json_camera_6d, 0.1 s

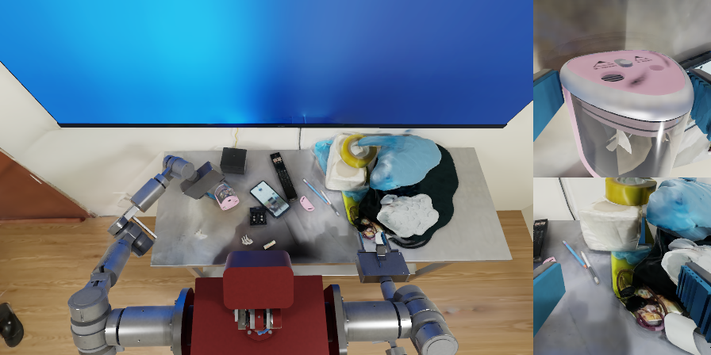R 360 204 1155, -3 -66 75, 100 -2 2, 74. L -184 54 1348, 44 34 83, 78 -61 -16, 73. Camera 1311, 1 -44 -90
{"right": {"position": [0.360, 0.204, 1.155], "rotation": [0.004, -0.750, -0.662, 1.000, -0.016, 0.024], "gripper": 0.074}, "left": {"position": [-0.184, 0.054, 1.348], "rotation": [-0.454, -0.716, 0.531, 0.777, -0.610, -0.157], "gripper": 0.073}}

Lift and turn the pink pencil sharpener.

{"right": {"position": [0.360, 0.204, 1.155], "rotation": [0.004, -0.749, -0.662, 1.000, -0.016, 0.024], "gripper": 0.074}, "left": {"position": [-0.183, 0.052, 1.345], "rotation": [-0.459, -0.712, 0.531, 0.775, -0.613, -0.154], "gripper": 0.033}}
